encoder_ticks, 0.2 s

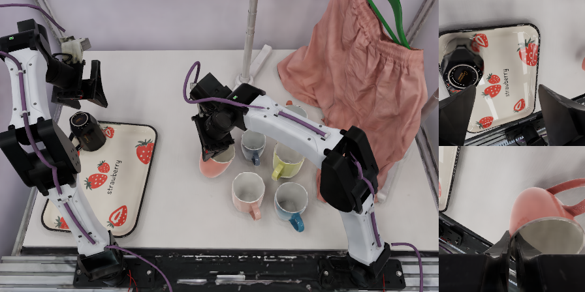R joints 48 118 107 -54 -9 29, 270 78 132, 13 41 -90, 40 -86 -33, 6. L joints 19 117 119 -80 24 23, 397 382 190, 31 -32 -89, -17 -94 28, 83. Camera -170 17 948, 50 3 -87, 1 -100 -3
2600,3396,3264,1428,1947,2383,6,2261,3376,3405,1138,2318,2309,83

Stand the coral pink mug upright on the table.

2623,3452,3367,1315,2015,2361,0,2256,3442,3474,1071,2193,2365,83
